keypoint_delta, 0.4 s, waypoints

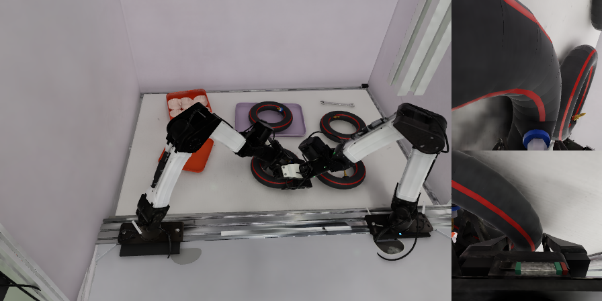R 208 911 748, -65 74 16, 19 36 -91, 43. L 228 894 834, 79 59 16, 57 -80 18, 31. Camera 939, 0 71 71, 100 0 0

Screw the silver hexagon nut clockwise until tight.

R501501499503507488501499504 L499497500504494501500502500
